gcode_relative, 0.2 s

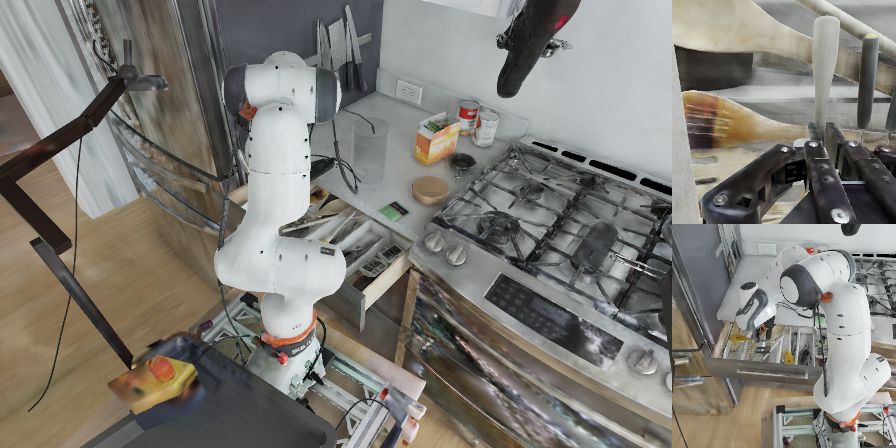R 438 330 -77, -1 -1 -100, -99 15 1, 10. Camera -374 -389 845, 60 41 -69, 56 -83 0

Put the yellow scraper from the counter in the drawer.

G91 G1 X0.9 Y0.7 Z-0.8 A0.0 B0.0 C0.0 S34.3
